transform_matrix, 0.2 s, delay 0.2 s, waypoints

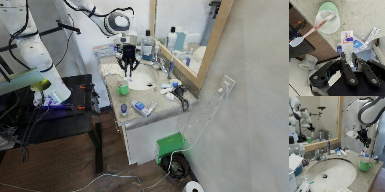R 469 -127 183, -19 -48 -86, 91 -40 2, 23. Camera 378 -809 658, 20 70 -69, 96 -26 1
matrix: 0.358 0.915 -0.187 0.469 0.782 -0.403 -0.476 -0.127 -0.511 0.024 -0.859 0.183; gripper: 0.023

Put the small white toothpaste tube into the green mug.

matrix: 0.268 0.936 -0.229 0.449 0.684 -0.352 -0.639 -0.101 -0.678 0.015 -0.735 0.193; gripper: 0.000
